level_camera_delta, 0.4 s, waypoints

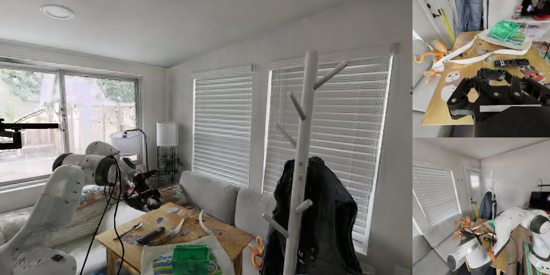R -263 537 1115, 69 55 -47, -60 6 -80, 68. Camera 622, 0 13 99, 100 -3 0

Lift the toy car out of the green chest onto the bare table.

R490542545490495495460
